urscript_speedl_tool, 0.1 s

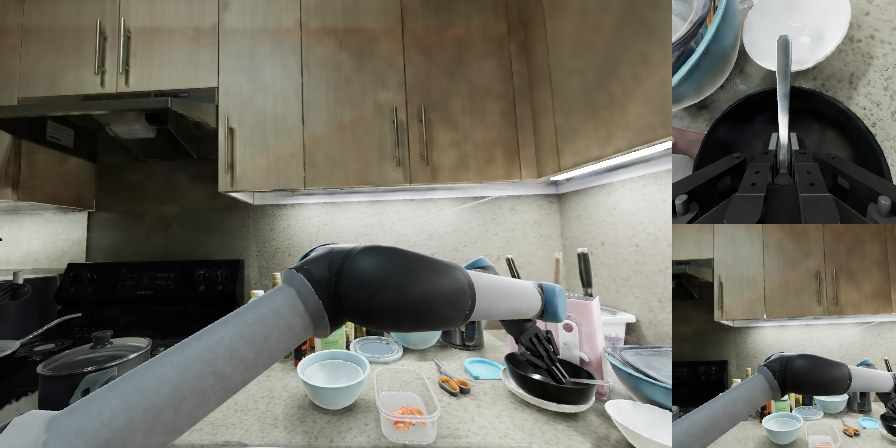R 512 322 597, 42 84 -34, -88 28 -39, 9. Camera 398, 0 -7 100, 100 3 0

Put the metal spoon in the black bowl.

speedl(in_tool([0.000, 0.000, 0.000, 0.00, 0.00, 0.00]), a=5)
rq_move(248)
